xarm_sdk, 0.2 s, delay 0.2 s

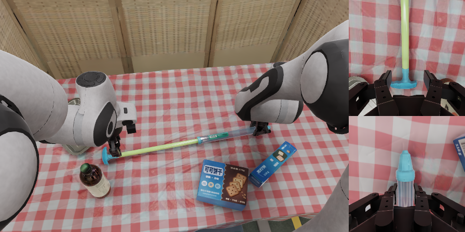R 493 -359 28, 0 0 -100, -100 -10 0, 25. L 438 167 94, 0 0 -100, -100 -9 0, 55. Camera 13 18 837, 58 -7 -81, -11 -99 1
right.set_servo_cartesian([493.0, -358.6, 27.7, 179.7, -0.2, -84.5])
right.set_gripper_position(254)
left.set_servo_cartesian([437.9, 166.9, 94.3, 179.8, -0.2, -84.9])
left.set_gripper_position(551)

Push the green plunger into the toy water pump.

right.set_servo_cartesian([493.1, -356.9, 28.2, 179.7, -0.3, -84.5])
right.set_gripper_position(0)
left.set_servo_cartesian([438.4, 167.1, 91.7, 179.8, -0.2, -84.9])
left.set_gripper_position(550)
